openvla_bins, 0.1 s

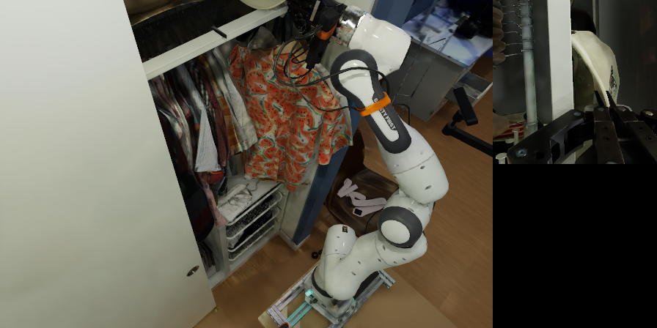R 91 -439 808, -82 -53 20, 12 -51 -85, 4. Camera 1409, 0 -58 -81

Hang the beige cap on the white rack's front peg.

128 128 128 128 128 128 1
